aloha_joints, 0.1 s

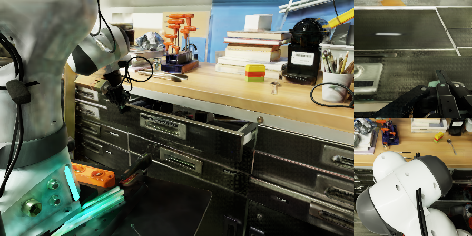R joints 38 27 -22 -138 -43 180 76, 506 169 253, 31 -7 -95, 24 97 1, 0. Camera -294 -398 584, 86 37 -35, 40 -92 0
[0.665, 0.474, -0.392, -2.406, -0.750, 3.138, 1.318, 0.00]

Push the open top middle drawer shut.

[0.674, 0.571, -0.430, -2.304, -0.751, 3.169, 1.320, 0.00]
